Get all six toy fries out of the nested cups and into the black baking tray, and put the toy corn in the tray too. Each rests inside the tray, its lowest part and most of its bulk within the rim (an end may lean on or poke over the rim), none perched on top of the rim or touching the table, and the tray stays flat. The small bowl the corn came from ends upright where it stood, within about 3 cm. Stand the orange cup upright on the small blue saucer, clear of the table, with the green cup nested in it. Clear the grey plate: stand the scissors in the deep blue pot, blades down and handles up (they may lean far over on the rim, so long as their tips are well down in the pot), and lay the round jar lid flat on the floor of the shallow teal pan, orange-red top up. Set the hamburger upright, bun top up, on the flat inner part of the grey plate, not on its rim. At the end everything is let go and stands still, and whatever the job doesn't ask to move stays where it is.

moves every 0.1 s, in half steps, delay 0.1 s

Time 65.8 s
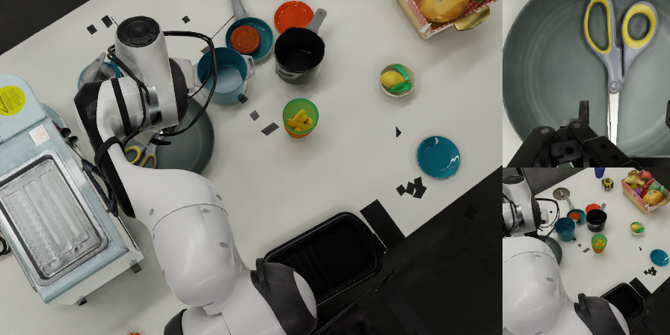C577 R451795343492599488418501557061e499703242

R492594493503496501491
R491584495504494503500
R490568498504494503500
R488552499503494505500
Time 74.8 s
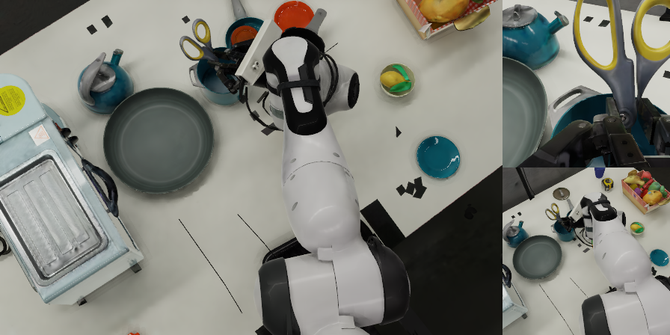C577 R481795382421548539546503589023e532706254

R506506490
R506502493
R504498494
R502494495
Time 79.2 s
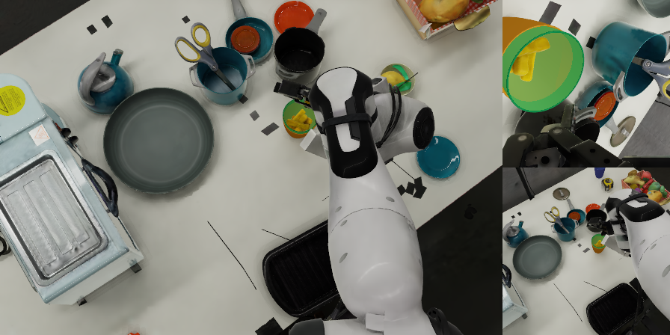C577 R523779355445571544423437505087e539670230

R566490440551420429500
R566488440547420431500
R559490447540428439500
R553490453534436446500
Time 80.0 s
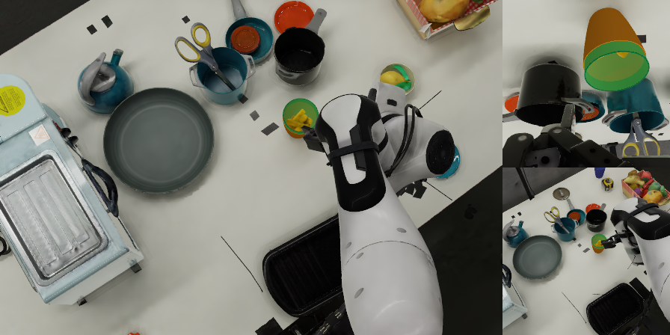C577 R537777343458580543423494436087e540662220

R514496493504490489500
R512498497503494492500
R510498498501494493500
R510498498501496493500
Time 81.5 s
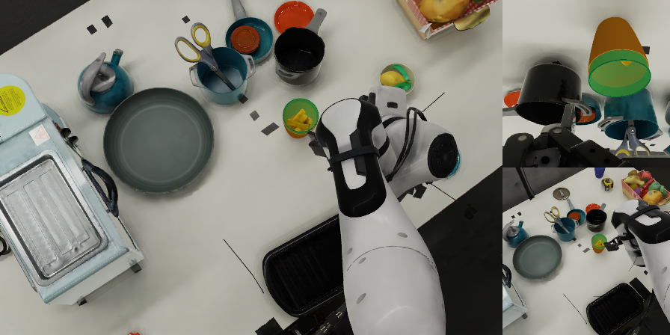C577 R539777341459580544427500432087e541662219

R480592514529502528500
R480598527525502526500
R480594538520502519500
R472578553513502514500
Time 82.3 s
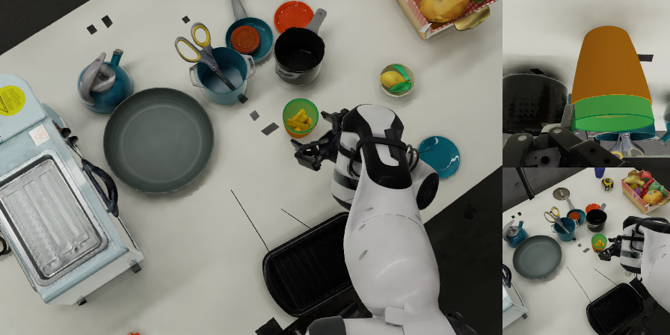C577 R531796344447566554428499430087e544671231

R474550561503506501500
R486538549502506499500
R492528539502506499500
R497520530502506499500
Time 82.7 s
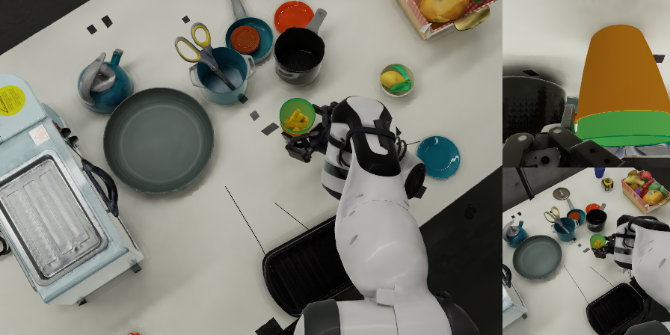C577 R527801349446565554429499430087e543676236

R499516527502508499500
R500516524502508499500
R500516522502506499500
R498516519
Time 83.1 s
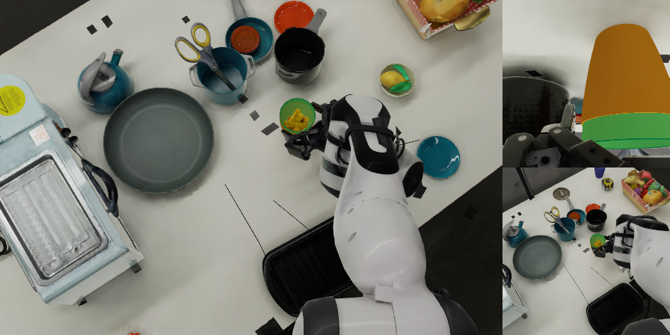C577 R527801351447565555428499431087e543677237

R500512513
R500506509
R502500504
hold
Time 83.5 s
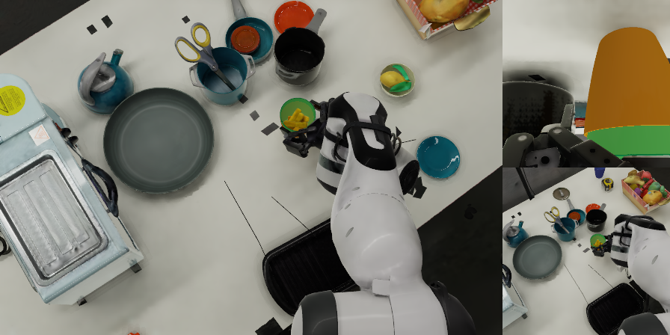C577 R527804353448565555427500432087e543679239

R501496497
R501496497
R500496496
R500496496
R500496496
R500496496
R500496496
R500496496
R500496496500500500460
R500496496500500500460
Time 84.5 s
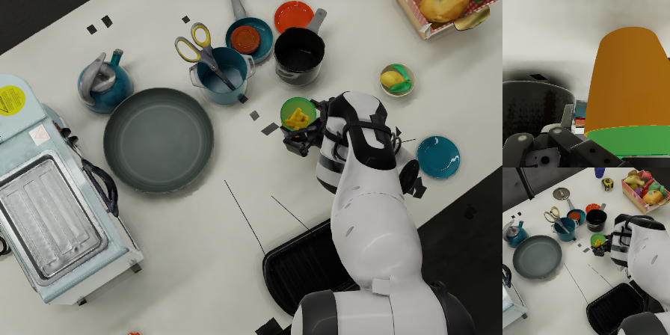C577 R527803353448565556427500432086e543679239

R500496496500500500460
R500498496500500500460
R502498495500500500460
R502496495500500500460
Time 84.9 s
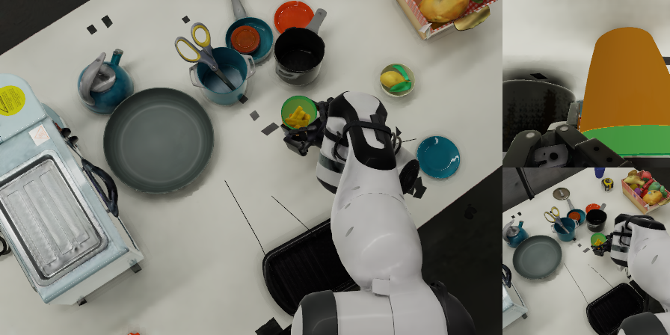C577 R527803353448565556427500432080e543679239

R500476496
R501454497
R520432468498492487490
R538418435494486474490
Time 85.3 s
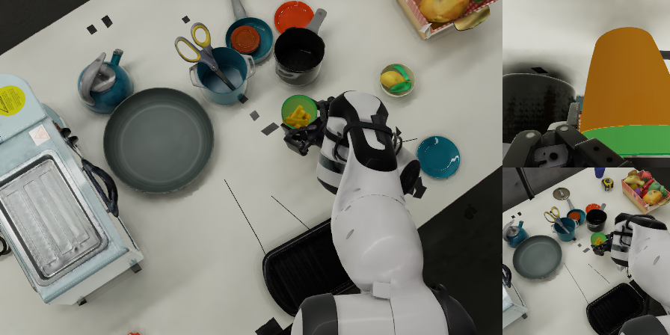C577 R527800353448564556427501431080e543677237

R563438390489474459490
R577462359485468450490
R585486338482460444490
R587500330480458443490
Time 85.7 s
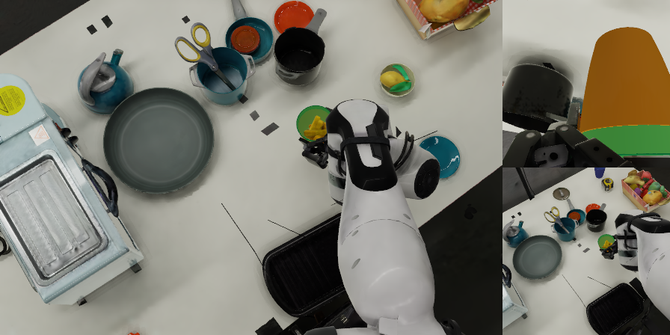C577 R537792341456576548439514422080e542667227

R587506328478454444490
R586504333477452447490
R585502335476450449490
R587500339474450450490
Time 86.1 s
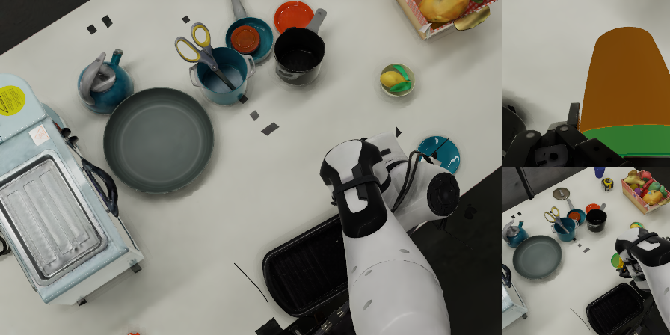C577 R552794316471591530466520408080e541659215

R584498347474452455490
R582496355473452457490
R569494374477458465490
R558494390478464473490
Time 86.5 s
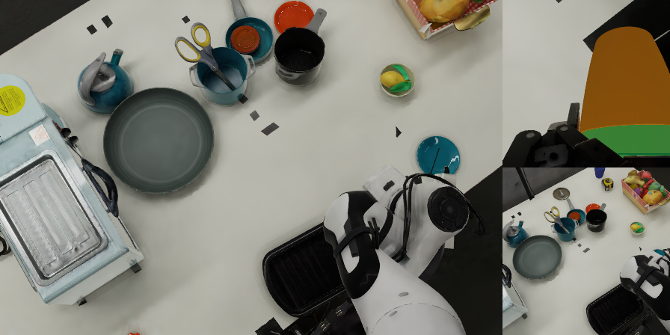C577 R566795293489599512497511401080e543654204

R543492418482474480490
R536492436484480485490
R525492464489490490490
R519492480492496493490
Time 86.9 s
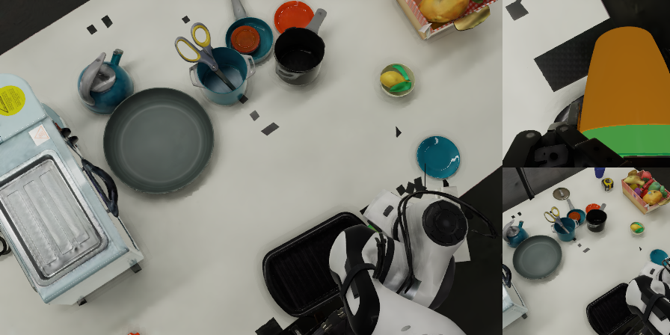C577 R572796281497600503513503401080e544652197

R516492492495500494490
R514492498496502495490
R514492498496504495490
R514492498496504497490
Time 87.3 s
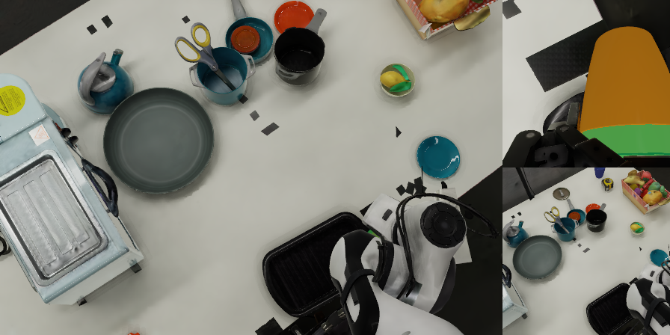C577 R572796279499600501516501401080e544652196

R513492500
R511494504
R507496506
R503498505
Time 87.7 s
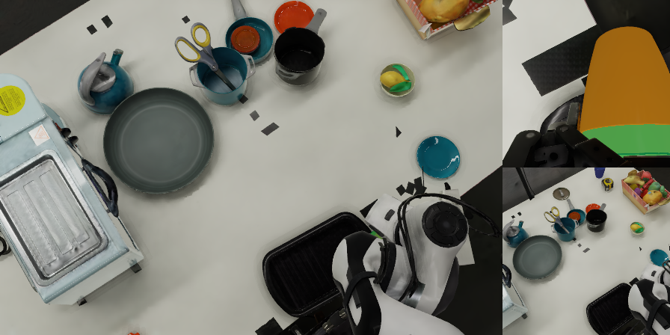C577 R574795278499600500514500401080e544652195

R502500504
hold
hold
hold
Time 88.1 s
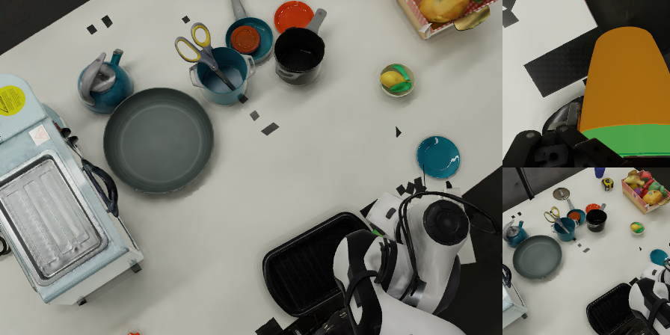C577 R574794279500600500514500401080e544652195

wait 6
R496510502501500484490
R494516501503500470490
R484526503509500449490
R468534502515498438490
R460536499517498434490
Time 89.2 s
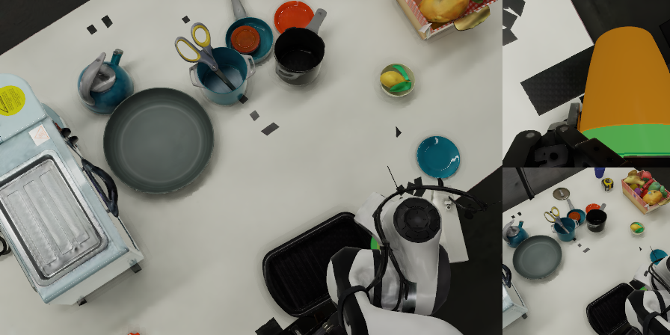C577 R576796279518598499514497401080e544652196

R458534500518498431490
R459530502520498431490
R463526502518500427490e456520561
R465518506518500431490
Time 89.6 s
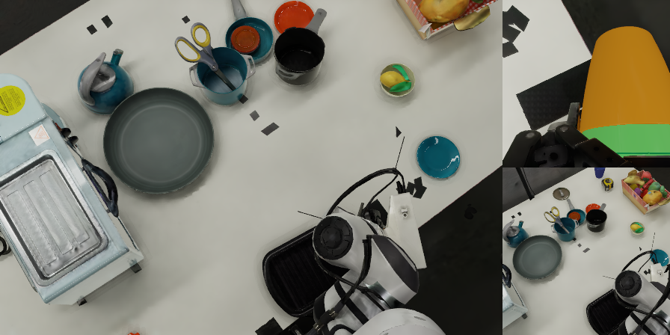C577 R574799277549587504514497401080e541653201

R465512510515498438490
R468510513514498445490
R474508510511498448490
R477510507509500449490
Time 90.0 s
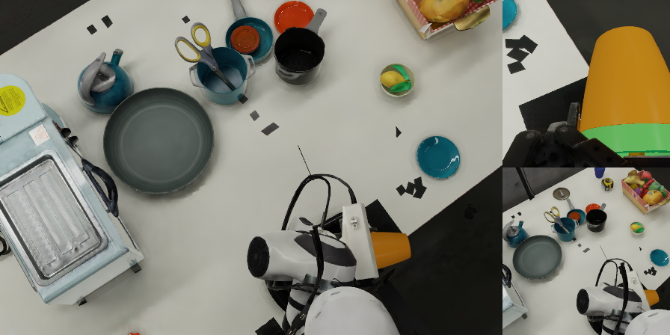C577 R570800277575565510514499401080e533657209

R475510503509500449490
R477512502506498457490
R478516500505498464490
R484516499503500479490
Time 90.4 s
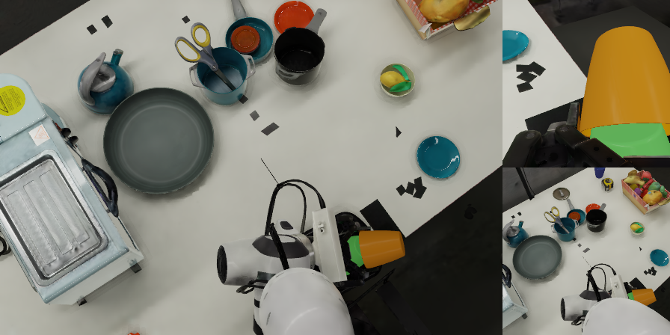C577 R568799278589544513514500401080e525662218

R489514496501500488490
R493510494
R494506492
R493506490
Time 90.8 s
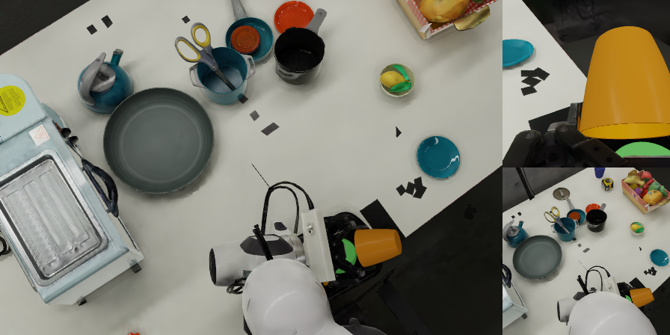C577 R567800279592537514515501401080e522666223

R492506488
R492506488
R494506487
R497504488
R499502489
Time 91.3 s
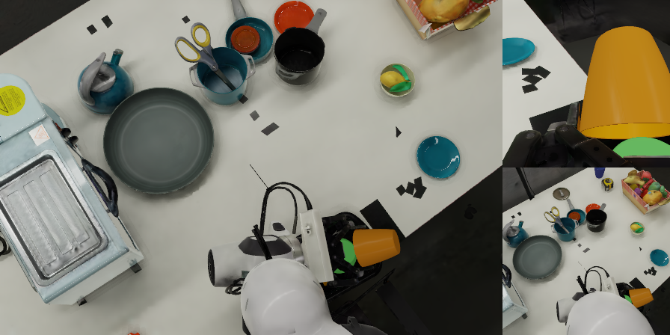C577 R566801279592537515515500401080e521667223

R500500491
R499498494
R500498496
hold
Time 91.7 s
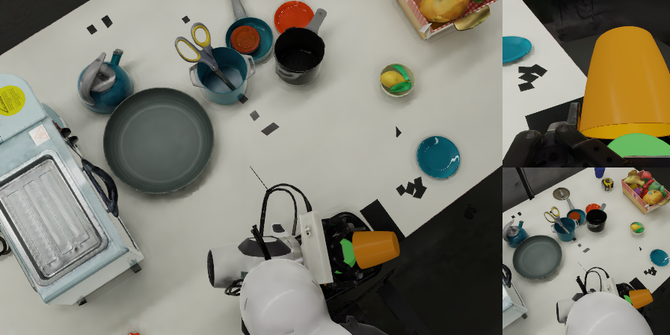C577 R566801278592537514515500401080e521667223

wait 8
R504478500500500504490
R510460502499500507490
R521448503496500529490
R532444502491500551490
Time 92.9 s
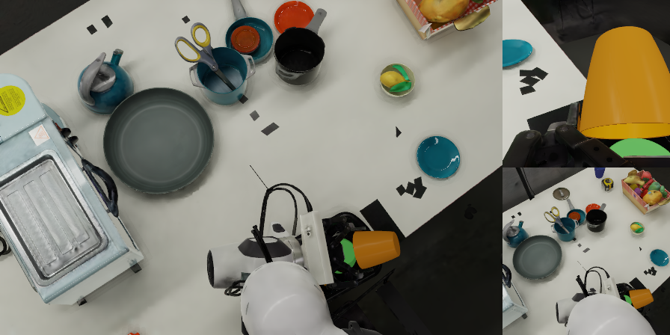C577 R566799278591538514515501401080e523665220

R541452503486500569490
R544458499486500578490
R539464497488498581490
R532470498491496579490
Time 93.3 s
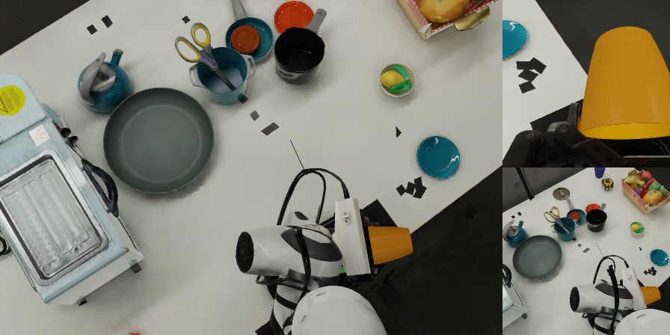C577 R571793279576565509512500401080e534655206

R533472509499504578490
R536470520508512574490
R541468540525530552490
R547468557537546531490
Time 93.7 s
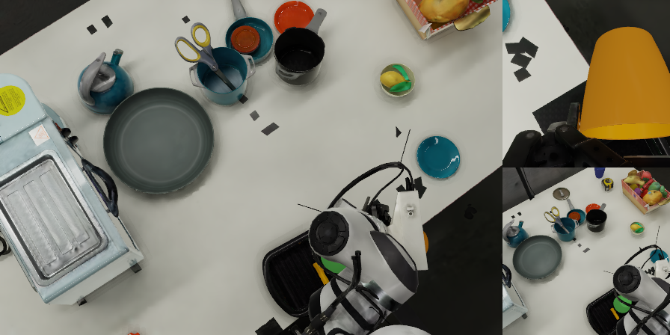C577 R576789280545589505503504400080e542651192

R546472569544558512490
R546476578546566504490
R544482574545562501490
R548490572539554499490
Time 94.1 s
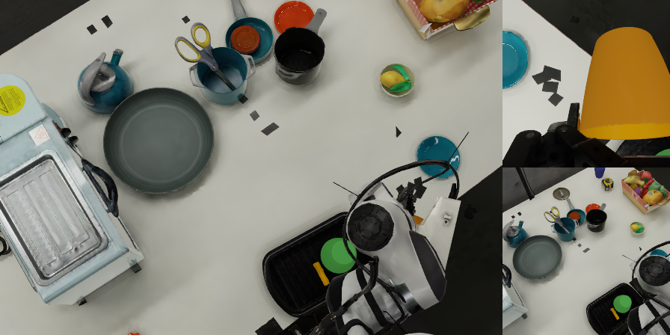C577 R581784286539591511472523407080e544651190

R544496561531540496490
R540502552523530498490
R533504542516518497490
R529506533510508498490
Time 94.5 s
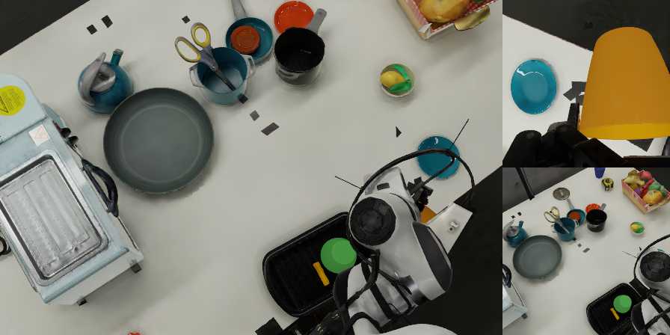C577 R584782292542590515452536420080e544651192

R527506529505500496490
R525506526
R523504525503496496490
R523504525503496496490
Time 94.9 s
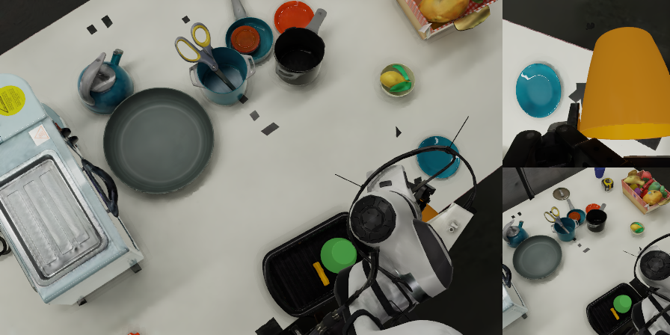C577 R584782293542589516449537422080e544651193

R521506521
R516506515
R508504507
hold
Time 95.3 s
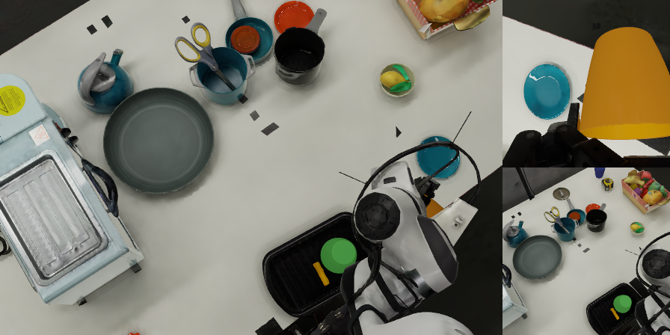C577 R587783295543589517451539422080e544652196

hold
R497496499
R496496497
R496496497
R496496497
R496496497
R496496497
R496496497
R496496497
R496498497
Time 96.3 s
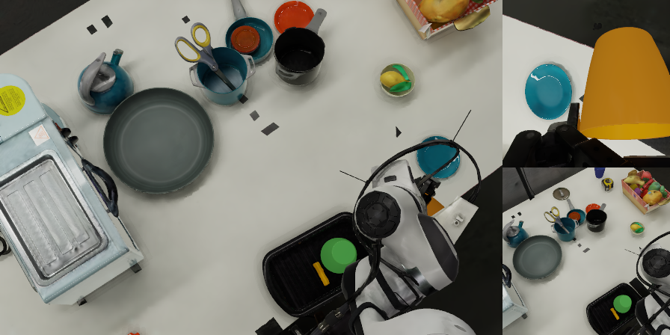C577 R587783296543589517451539422080e544652197

R496500497
R497500495
R497502495
R497502495
R505504506509516500490
R514504520521530501490
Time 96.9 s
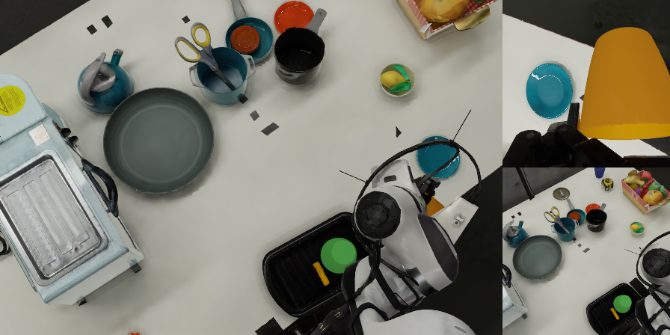C577 R587782296543589517451539422080e544652196

R528508540535548503490
R541512558546560504490
R552516573552568506490
R557522582554572507490
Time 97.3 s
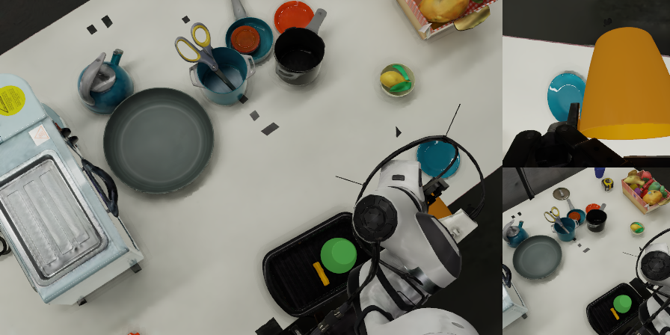C577 R589782299546586522433550445080e544653198

R557526588558572510490
R558528590561572511490
R556530591561570513490
R556528591562570515490
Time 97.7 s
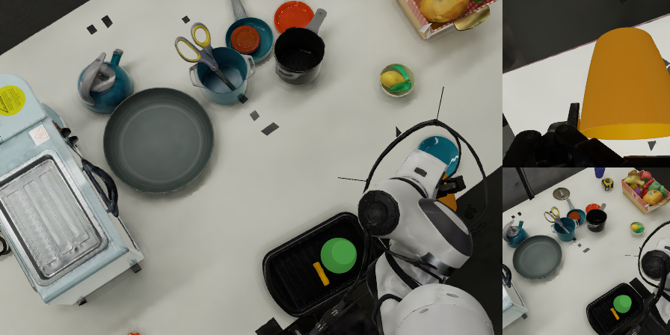C577 R596783308551581529417556491080e545656206

R555528591563568516490
R555528591563566516490
R554528590564564518490
R554530590565562520490
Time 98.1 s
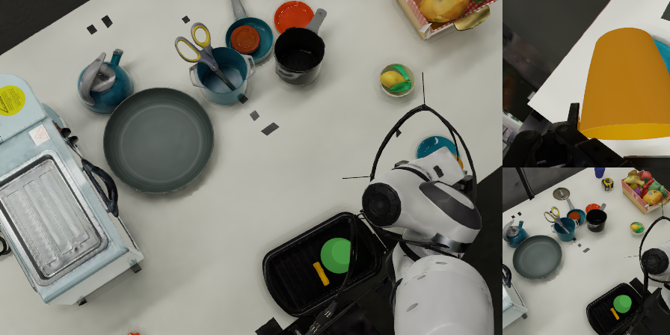C577 R603784318556575535418543539080e545660216

R554530590568558521490
R554532590568558521490
R542554575555546518490
R529576561543534515490
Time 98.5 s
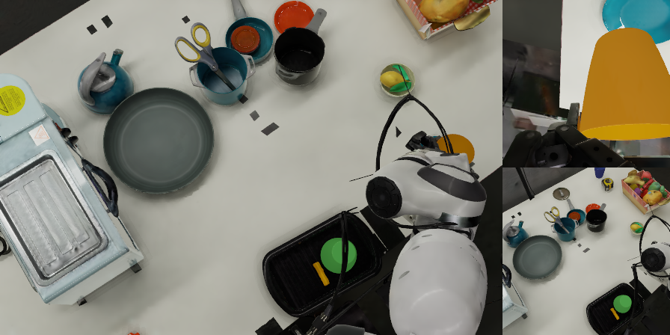C577 R610785328561568541434515573080e545666225

R518586542524518509490
R511588528512508506490
R506576522
R505566520
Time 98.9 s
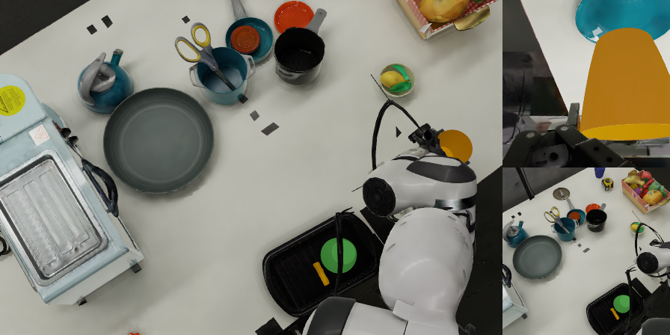C577 R612794332563565544443501582080e544672233

R506548517
R508534516
R509524514
R509520514
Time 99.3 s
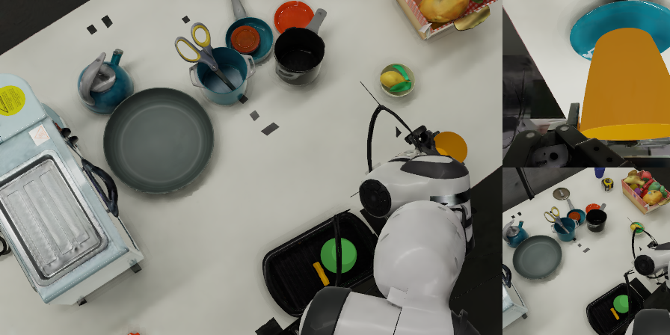C577 R612799333563565544443500582080e544676236

R508520512
R507520510
R506520508
R505516506
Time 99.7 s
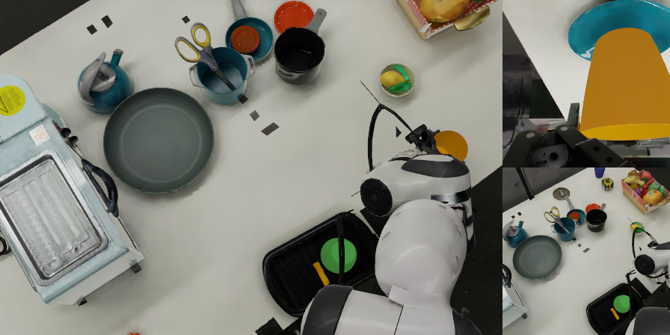C577 R612800333562565544443500582080e545676236

R502510504
R499502503
hold
hold
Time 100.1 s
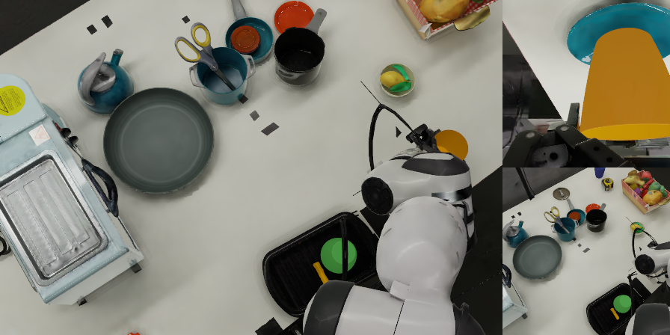C577 R613802334562564544442500582080e546678238

hold
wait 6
R498500496500500500514
R498498496500500500508
R498498496500500500508
